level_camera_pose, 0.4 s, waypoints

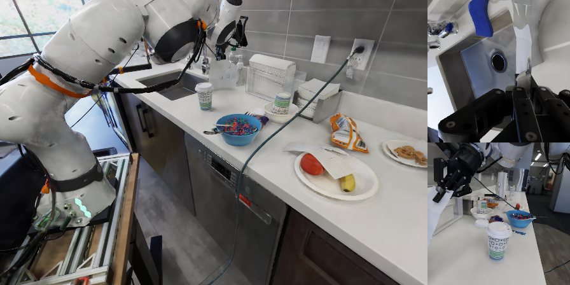R 12 254 1156, -18 73 66, 17 68 -71, 8. Camera 470, -3 57 82, 100 5 0
R503564539482573566517568429008

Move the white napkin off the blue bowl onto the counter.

R510584504486587548524550417001
